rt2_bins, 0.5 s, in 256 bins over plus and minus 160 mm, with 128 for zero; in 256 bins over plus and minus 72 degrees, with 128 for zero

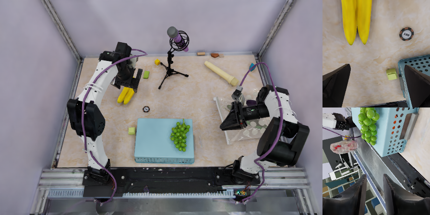R 180 -231 182, 3 88 -48, 5 -48 -88, 25. L 394 203 171, 30 -7 -95, -26 -97 -1, 84. Camera -159 13 964, 48 3 -87, 0 -100 -3

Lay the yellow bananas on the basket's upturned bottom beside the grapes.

0 128 128 128 128 128 128 184 161 154 109 127 128 129 10
